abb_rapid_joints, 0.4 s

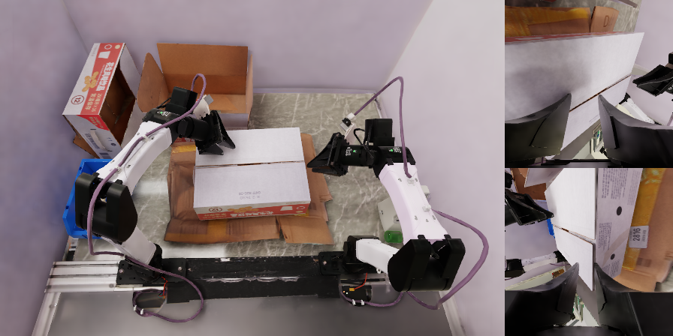R joints -1 64 55 -46 -46 26, 238 -182 219, 42 71 -56, 1 -63 -78, 30. L joints -21 91 79 -43 30 -35, 315 77 208, 29 -65 -70, -3 -74 67, 50. Camera -191 45 943, 50 -6 -86, -5 -100 4
T_ROB_R: MoveAbsJ [-1.3,64.4,55.3,-46.4,-46.3,26.5], vmax, fine, tool0;
T_ROB_R: g_MoveTo 30.2;
T_ROB_L: MoveAbsJ [-21.1,91.5,78.8,-43.2,30.5,-35.4], vmax, fine, tool0;
T_ROB_L: g_MoveTo 49.8;

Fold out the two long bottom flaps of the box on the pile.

T_ROB_R: MoveAbsJ [1.5,63.0,52.0,-40.9,-44.4,30.1], vmax, fine, tool0;
T_ROB_R: g_MoveTo 30.0;
T_ROB_L: MoveAbsJ [-21.9,92.0,77.1,-41.6,28.7,-36.4], vmax, fine, tool0;
T_ROB_L: g_MoveTo 49.6;
